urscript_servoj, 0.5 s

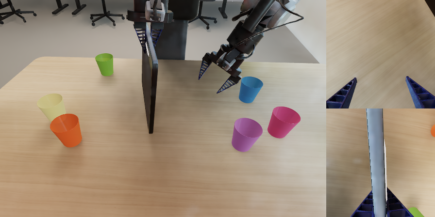R joints -91 -39 63 -85 -80 95 -35, 433 -75 237, 18 -4 -98, 20 -98 7, 16. L joints -35 54 -36 -100 75 66 81, 372 139 81, 13 -47 -87, -50 -79 35, 83. Camera 979 -6 497, -74 -3 -67, -5 100 1
servoj([-1.5962, -0.6861, 1.1012, -1.4915, -1.3939, 1.6534, -0.6146]) # right
rq_move(216) # right
servoj([-0.6140, 0.9452, -0.6252, -1.7498, 1.3052, 1.1605, 1.4213]) # left
rq_move(50) # left

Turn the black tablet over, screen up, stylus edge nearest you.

servoj([-1.6382, -0.6782, 1.1899, -1.5045, -1.2945, 1.5838, -1.1152]) # right
rq_move(255) # right
servoj([-0.5512, 1.0446, -0.5832, -1.8787, 1.2957, 1.1891, 1.4067]) # left
rq_move(1) # left
